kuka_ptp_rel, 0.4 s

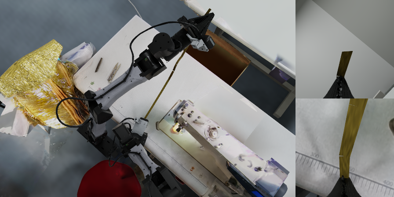R joints 77 100 53 -24 26 53, 152 96 26, 50 19 -85, 33 -94 -2, 2. L joints -17 103 120 3 -3 56, 511 87 578, 92 -22 32, 12 -62 -78, 1. Camera -8 -98 1341, 23 20 -95, 65 -76 0

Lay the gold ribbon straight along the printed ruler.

R: PTP_REL {A1 -0.50, A2 -1.31, A3 -1.11, A4 -0.28, A5 -0.43, A6 -2.00}
R: GRIP(0.0)
L: PTP_REL {A1 0.45, A2 -1.18, A3 -0.93, A4 -0.78, A5 -2.64, A6 -1.92}
L: GRIP(0.0)
